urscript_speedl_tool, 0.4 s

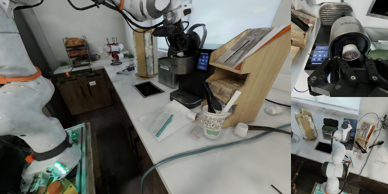R 196 109 681, 36 89 27, -55 -3 84, 49. Camera 423, -4 49 87, 100 8 0

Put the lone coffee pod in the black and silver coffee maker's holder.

speedl(in_tool([0.003, 0.000, 0.004, 0.00, 0.00, 0.00]), a=5)
rq_move(227)
